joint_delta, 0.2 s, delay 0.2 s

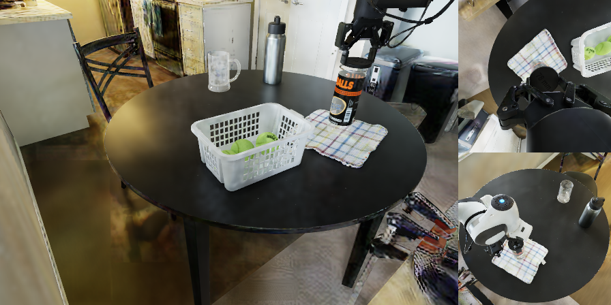R joints 3 -6 -16 -135 -2 129 16, 480 -113 236, 0 -1 -100, 45 90 -1, 78. Camera 78 645 461, 65 -51 -56, -61 -79 0

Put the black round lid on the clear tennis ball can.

R501525498500510520494460
